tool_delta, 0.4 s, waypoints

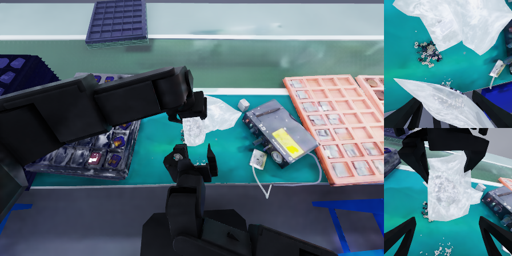R 7 457 195, 12 32 94, 97 -24 -4, 87. L 4 452 292, 24 97 0, 97 -24 -3, 65. Base. Camera 603, 0 87 50, 100 -1 0

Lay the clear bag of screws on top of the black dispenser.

R498495526499500499501 L500500500501501500490 B500500500
